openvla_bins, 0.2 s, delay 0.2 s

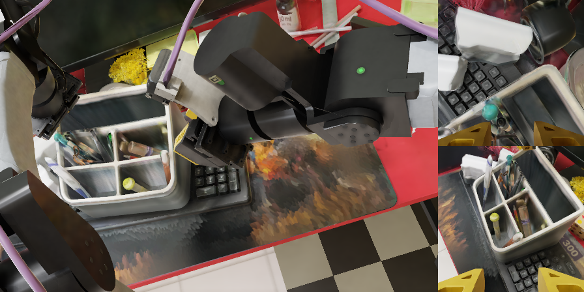R -35 -22 568, -63 9 77, 32 -88 36, 29. L -256 -45 742, -14 23 96, 50 -82 27, 22. Camera 735, -26 -47 -84

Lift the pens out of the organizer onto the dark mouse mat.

128 128 128 128 128 128 77 128 128 128 127 127 128 60
